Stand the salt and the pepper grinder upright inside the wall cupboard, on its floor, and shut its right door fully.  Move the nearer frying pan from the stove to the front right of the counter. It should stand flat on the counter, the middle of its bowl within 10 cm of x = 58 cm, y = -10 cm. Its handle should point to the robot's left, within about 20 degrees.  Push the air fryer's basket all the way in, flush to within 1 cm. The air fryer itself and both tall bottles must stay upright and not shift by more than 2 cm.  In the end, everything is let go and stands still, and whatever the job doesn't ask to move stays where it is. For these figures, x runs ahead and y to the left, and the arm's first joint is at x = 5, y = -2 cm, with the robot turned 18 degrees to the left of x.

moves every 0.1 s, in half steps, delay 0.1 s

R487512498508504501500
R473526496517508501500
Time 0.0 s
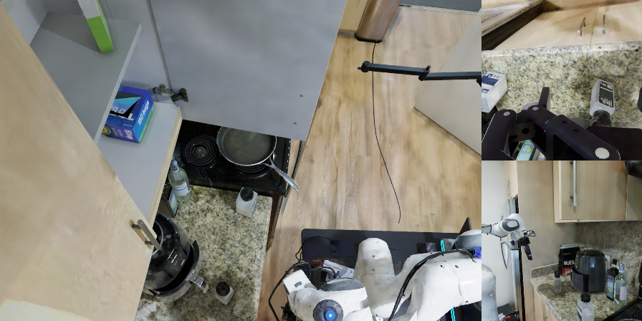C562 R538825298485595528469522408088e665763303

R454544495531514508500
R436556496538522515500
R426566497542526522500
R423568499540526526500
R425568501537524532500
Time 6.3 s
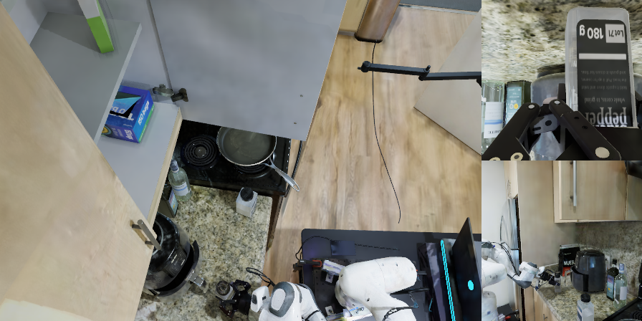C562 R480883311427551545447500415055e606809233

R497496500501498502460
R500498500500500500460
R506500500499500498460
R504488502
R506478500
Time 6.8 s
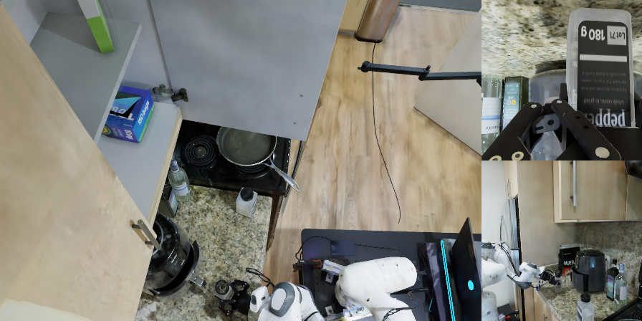C562 R479882310426550545448501415055e606810233

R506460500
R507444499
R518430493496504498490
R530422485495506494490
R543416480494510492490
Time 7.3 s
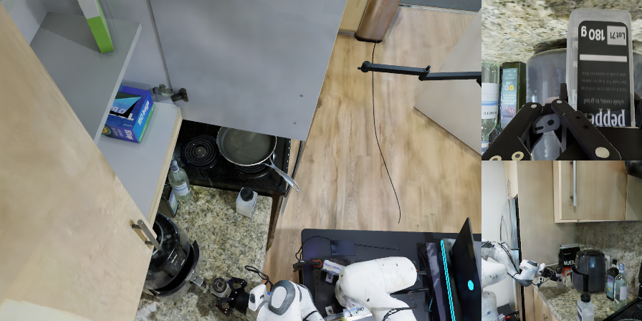C562 R476871311424545547448501414055e609805234

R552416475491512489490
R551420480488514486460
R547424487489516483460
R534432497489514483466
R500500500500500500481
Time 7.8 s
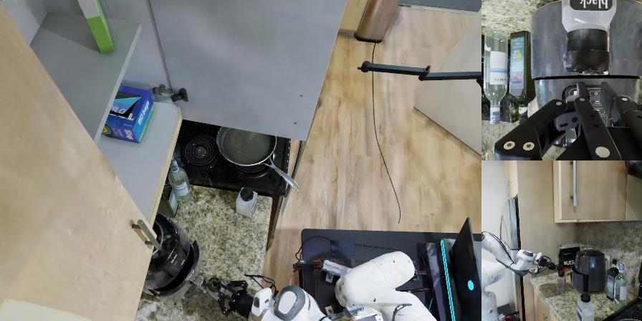C562 R480848308426543552442499419007e622788241

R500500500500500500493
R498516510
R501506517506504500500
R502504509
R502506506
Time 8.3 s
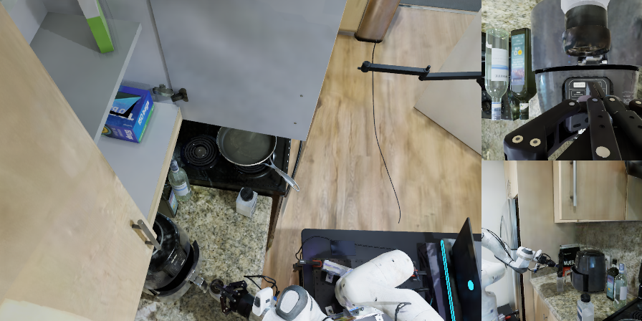C562 R480847307426543551443499418000e624784244

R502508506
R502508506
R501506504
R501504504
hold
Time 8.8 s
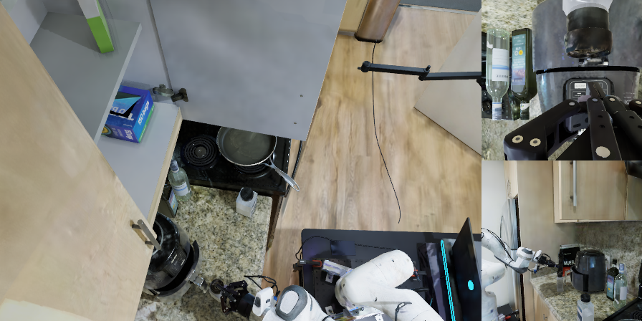C562 R480847308426543552442499418000e624784243

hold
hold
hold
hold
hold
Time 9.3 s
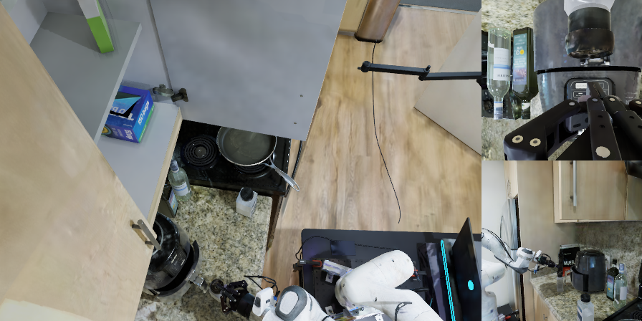C562 R480847308426543552442499419000e624785243

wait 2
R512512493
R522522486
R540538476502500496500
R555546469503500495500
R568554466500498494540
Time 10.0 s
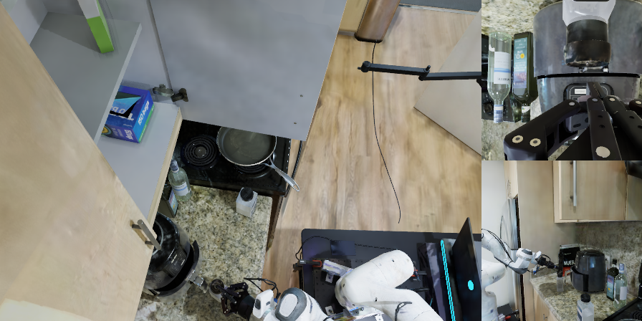C562 R482852306427544553441501419000e626785243

R574558464498496494540
R569562470495496494540
R563562478493496495540
R547548487495496497540
R530544493493496498540
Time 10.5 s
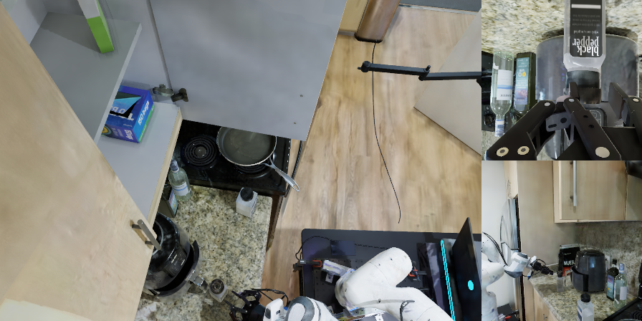C562 R492863300428548551443502418048e633787243

R519540495494496500539
R513538497494496500527
R508534501494496500515
R504524502494496502500
R501518504494498502500
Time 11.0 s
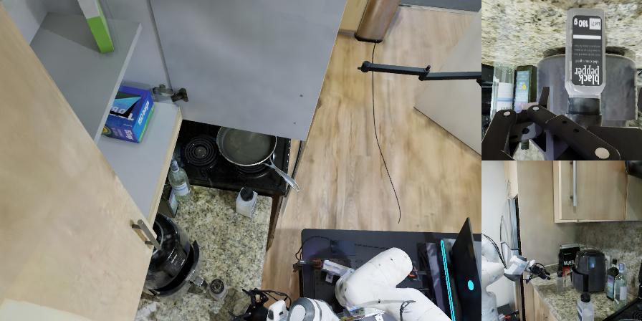C562 R494870300429550549444502417087e632790242

R498514504
R495514504
R493514501497496503500
R492512499497496503500
R492506496495496504500
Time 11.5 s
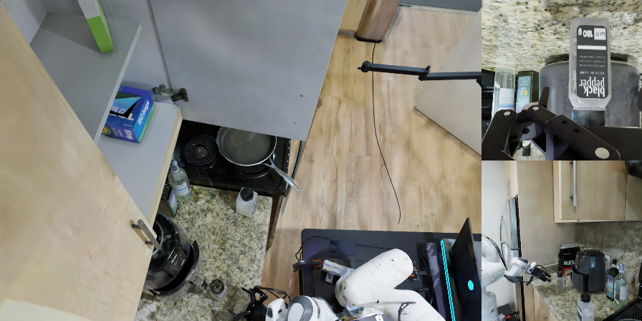C562 R494874302429551549444502417087e630793240

R491500492495496504500
R492496491495496504500
R494494487495496504500
R495494488495496504500
R495494488495496504500
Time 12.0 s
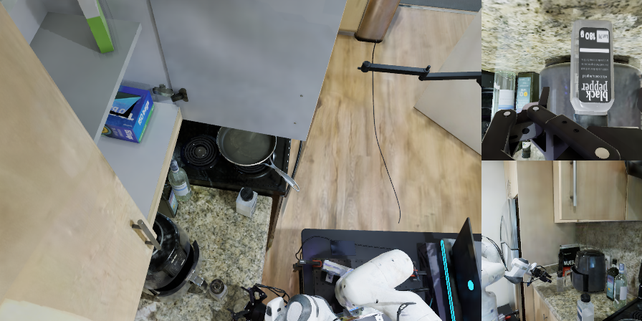C562 R493875302429550549444501417087e628794238

R498496491
R500496497
hold
R503498503
R505500503
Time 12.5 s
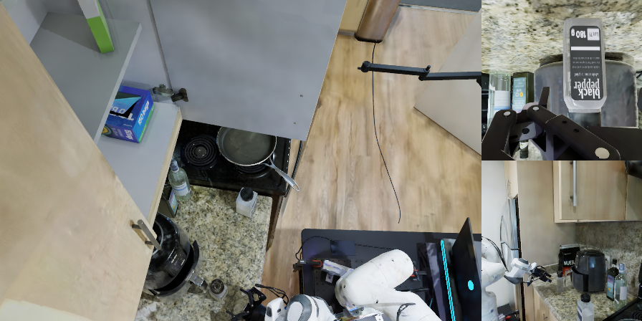C562 R492874300427550547445499416087e628796238

R505500503
R504500502
hold
hold
hold
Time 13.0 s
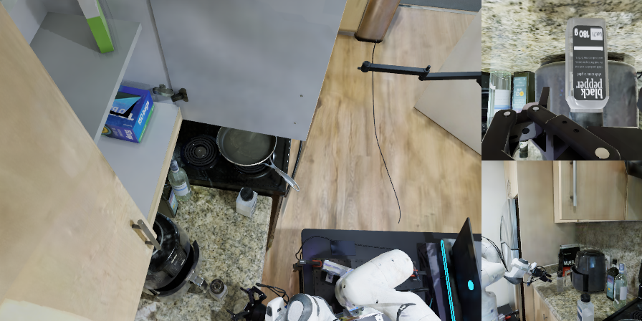C562 R492874301427550547446500416087e627796238

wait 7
R488506505500504500500
R473510512500506500500
R457518523500508500500
R442528533502508499500
R430534541502508499500
R424536543
R427532541
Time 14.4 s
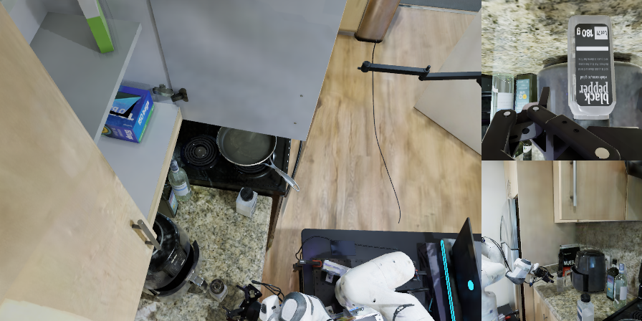C562 R486877305430551549442499419087e619797236

R433530538
R442526531
R450524524
R462518517
R469516510
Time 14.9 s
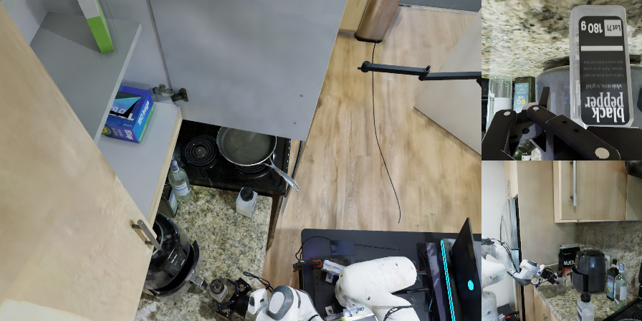C562 R478880311430551550442499419087e607802235

R477512507
R481512505
R483512504
R482512507
R482512507501500502460
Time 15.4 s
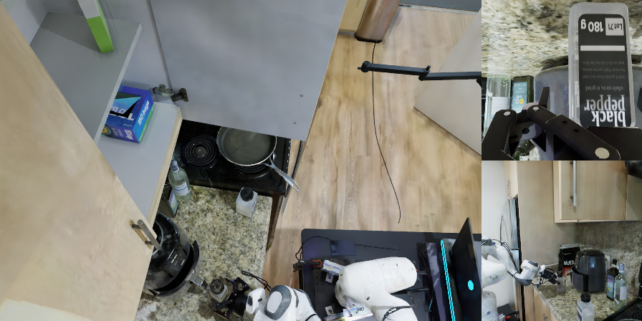C562 R478880311430551550442500419087e605804234

R484512506501500502460
R484510506501500502460
R488506505501500502460
R493502501498500501460
R499502498498500501460
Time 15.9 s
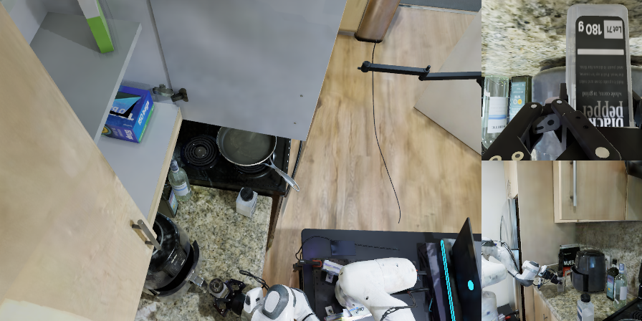C562 R475882312429550550442501418055e603806234

R505502496497502500460
R505502496497502500460
R508492494
R509482492
R515464490
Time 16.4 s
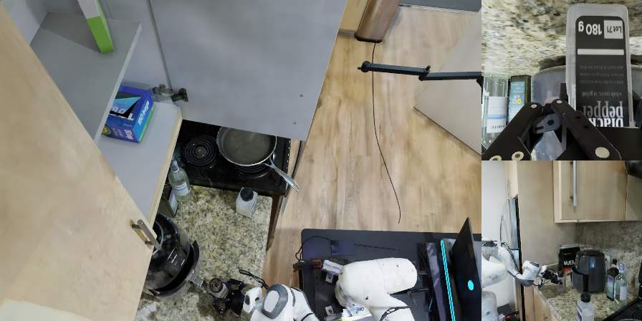C562 R475882312429550550442500418055e603806234

R518444487
R526428484
R537424485499504496490
R548424486496506493490
R552426487495506488490
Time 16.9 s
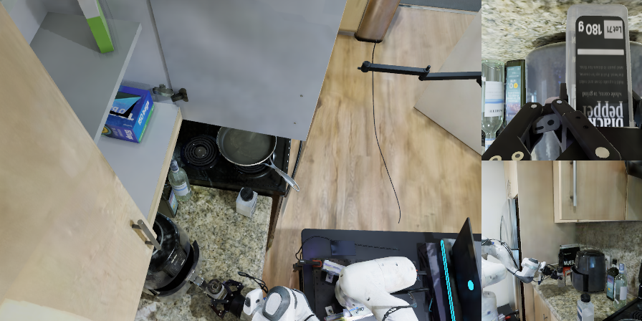C562 R474869309427545551442498419055e609801235

R553424492496506485490
R551424496494506484490
R547426503493506482490
R541430508495506481490
R533434514495506481490
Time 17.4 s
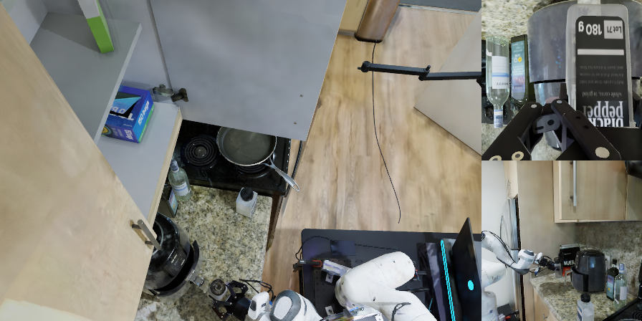C562 R477849306427543554439496421055e622785243

R527438519496506480490
R517440523496504480490
R507440523496504480490
R495432531497504481490
R486424536497504481490e497420583
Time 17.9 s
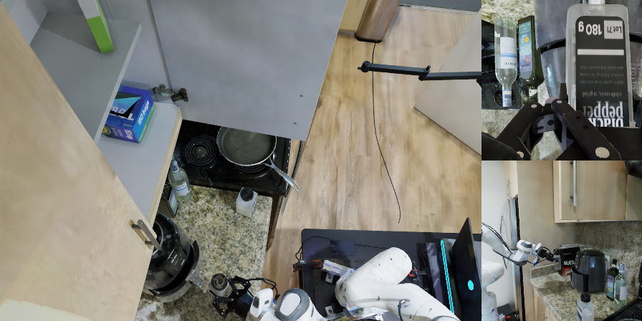C562 R478830308430544556436495424055e630772253

R479412544499504480490
R473404549496502480490
R467402554496502480490
R463404555493500480490
R459408560492500478490
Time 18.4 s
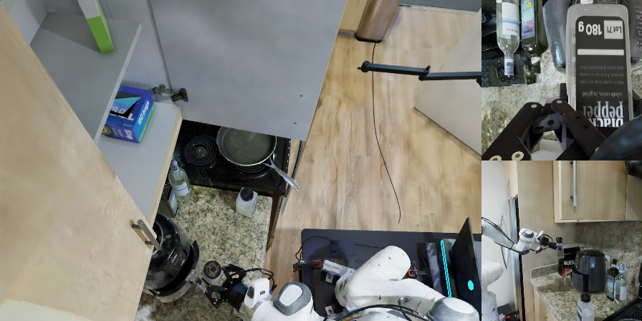C562 R473803313431542559434496425055e631764263

R456410563492498478490
R453412566493494477490
R450416568493492477490
R450418571493488477490
R448420572493486480490
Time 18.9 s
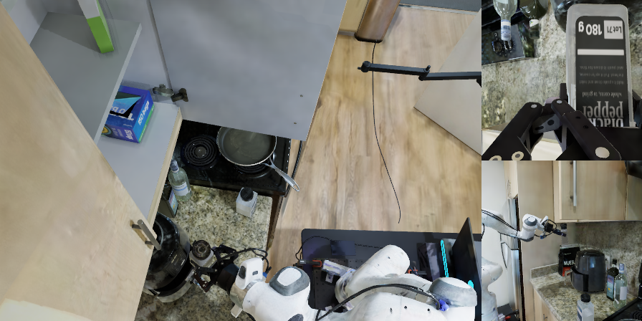C562 R467775321430542557436496424055e629756273

R450424574495480478490
R451430575495478478490
R453438574493472477490
R453444574496470477490
R454446573496462477490
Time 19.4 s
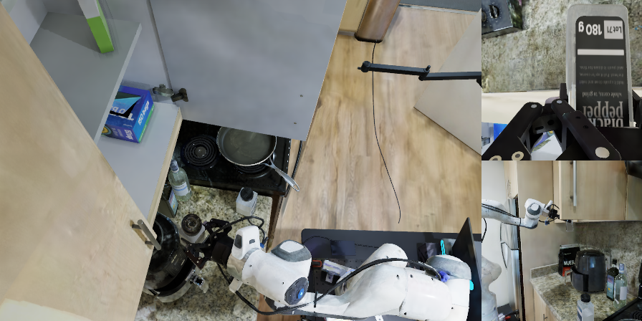C562 R464749330423542548446496416055e627750287

R454450573499458477490
R456454571499452477490
R455460567502448477490
R451470560502448477490
R447480552505448478490
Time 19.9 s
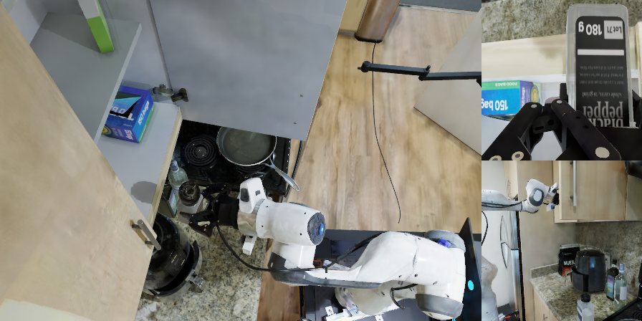C562 R465726341413542526470496405055e626747301

R439482546506448479490
R433480541507448481490
R423482536507454481490
R412484532509460482490
R404502523507470484490
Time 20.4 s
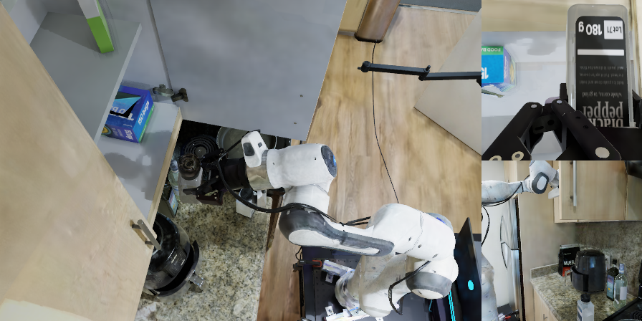C562 R465708347410544502496496400055e619745311

R402518517507480484490
R409544514507486484490
R420560510507488484490
R431570511507490484490
R441576511507492484490
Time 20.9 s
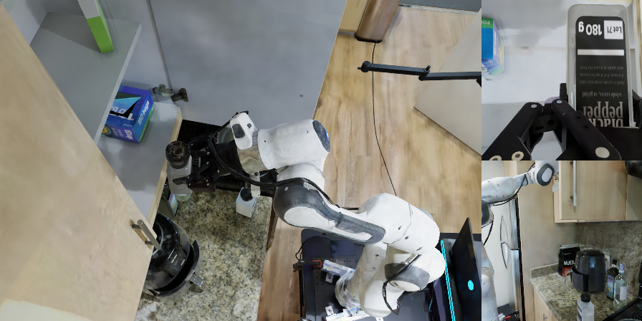C562 R460701348410543498501497400055e609745315

R444578511506492482490
R447578511506492482490
R448572513506494485490
R454556510504496489490
R467538507502498493490
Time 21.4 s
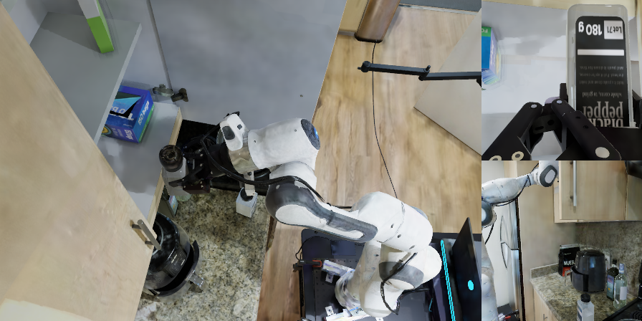C562 R455708349413549496504500400055e605746316

R484518503
hold
R509494498
R512494498
R509500498
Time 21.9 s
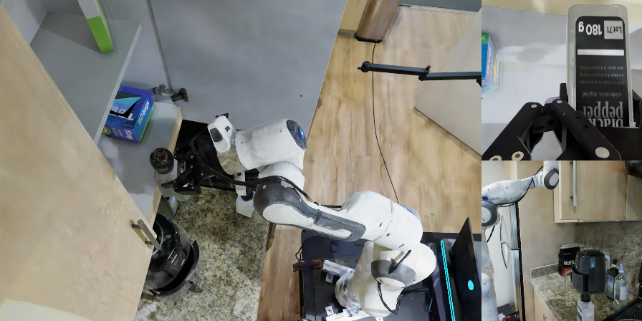C562 R452710350414550496505500400055e602746317

R507504499
R507506499
R507506499
R507506499
R507506499
R507504499
R504504499
hold
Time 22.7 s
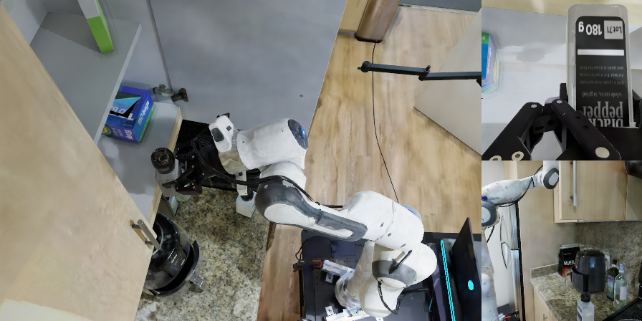C562 R453711349414550496505500400055e602746317

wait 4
R497496500
R482498500
R466498497
R442498496500500503490
R418498496
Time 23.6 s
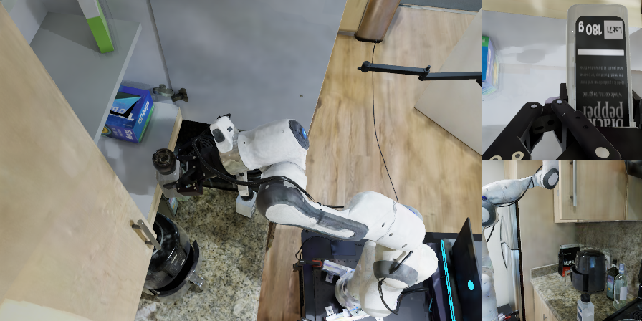C562 R453712349414551495505500400055e601746317

R398498497
R387496499500502506490
R382494500500502506490
R383494501500502506490
R412492504
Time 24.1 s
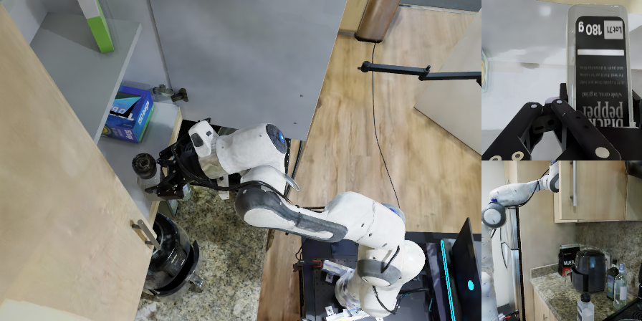C562 R438714347413550495506500400055e590749319

R420494505
R430496504
R444494502
R450502503
R455508506
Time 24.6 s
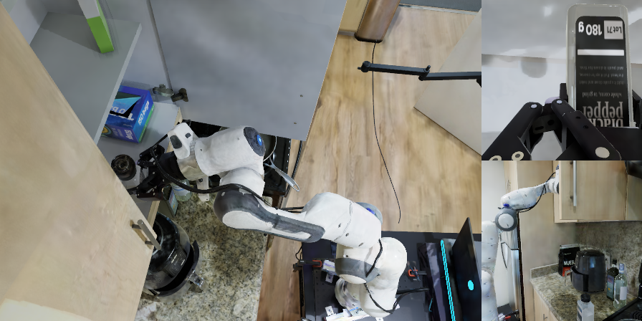C562 R428714347412548494506500400055e579754321

R461512507
R470516507
R477518507
R484516506500504497490
R487518506
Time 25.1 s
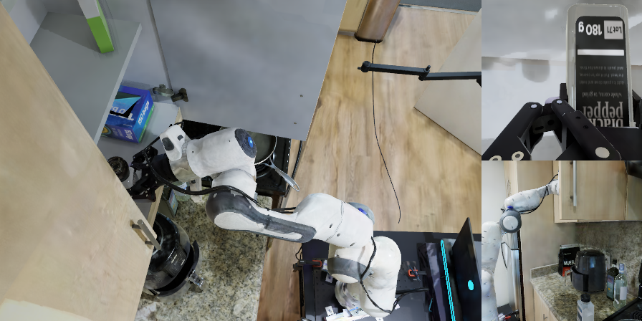C562 R425716346413549494507500400055e575756322

R488522507
R491522508
R492518506
R497510505
R500510503
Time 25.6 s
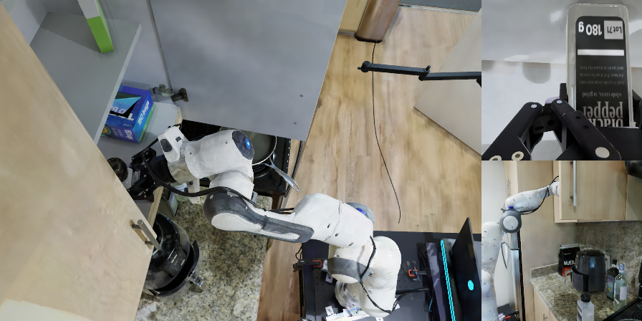C562 R423718347413548494506499400055e575756322

R500510503
R500510503502502496526
R501510504502502496526
R501510504502502496526
R501508504500502497521
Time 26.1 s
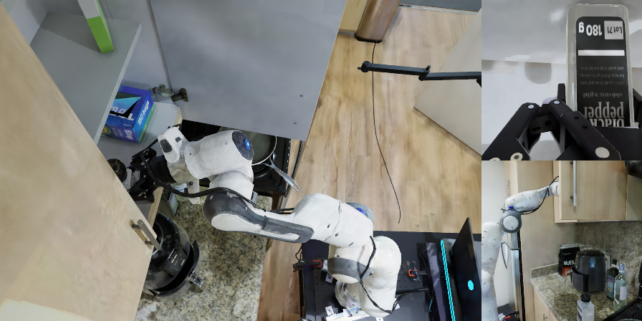C562 R423719347413549495506500400071e575756322

R503504503500502497509
hold
hold
hold
hold
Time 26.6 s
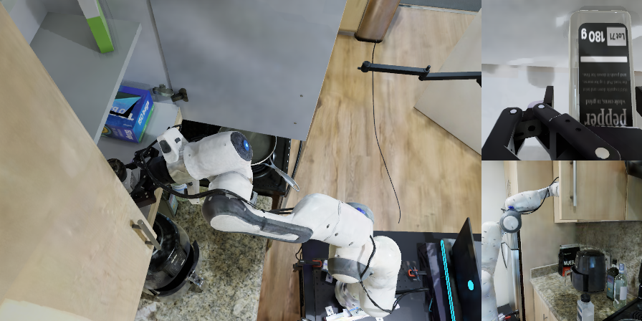C562 R423720347413550496505500400080e575756322

hold
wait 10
R496500501
R496500501
R496500501
R496500501
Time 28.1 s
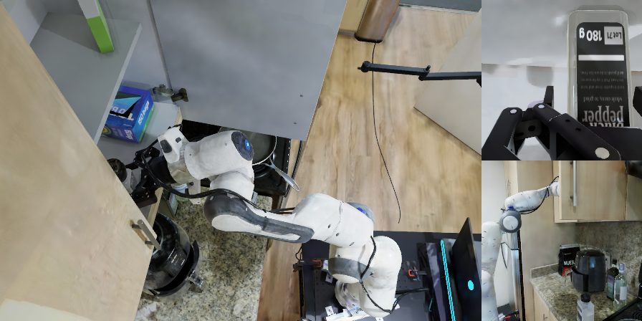C562 R424719347414550495505500400080e576755321

R496500501
R510500502
R525498502
R545496504
R562496502
R585496499
R601496496
R613512494500502494500
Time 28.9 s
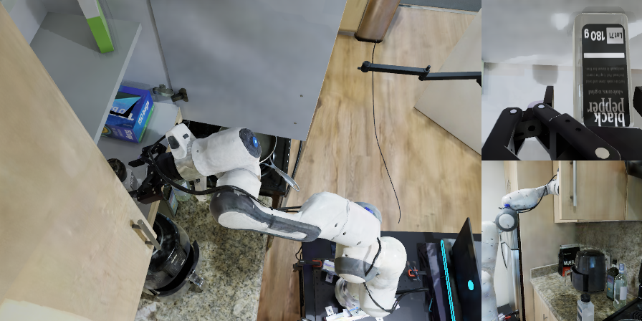C562 R431717350413550497503499400080e582752320

R617528496502508490500
R609556499506518482500
R601578499505528475500
R587594497504534471500
R580602498503538469500
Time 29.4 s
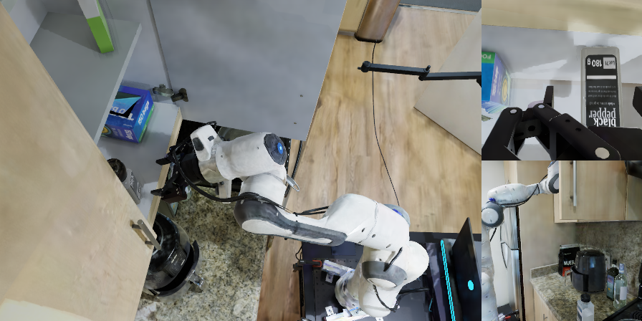C562 R446722352420559510489503401080e597747317

R572604502505540469500
R568604506505540469500
R562604505507540471505
R559602505507538471505
R556602505507538474507
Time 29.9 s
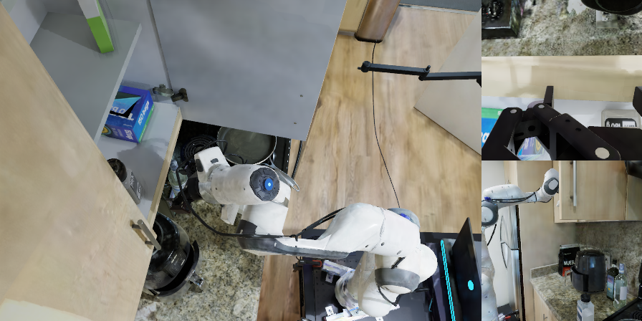C562 R455740354439572533463511408084e602746313

R556602505507538474500
R554600505506538476500
R551600504508536478500
R546600505509534479500
R542602506510532481500
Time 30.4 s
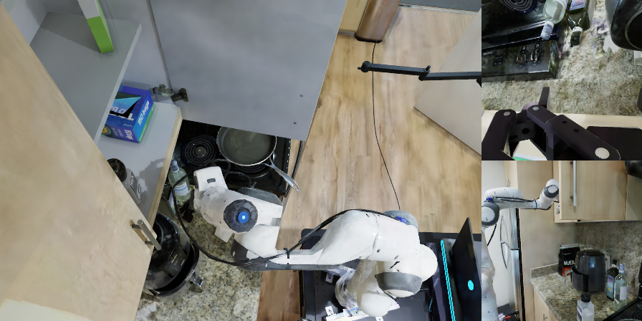C562 R463756357462578549442522421087e601746312

R538604505510532484500
R535606504510530484500
R535606504511530488500
R534606506512528490500
R536606506512526493500
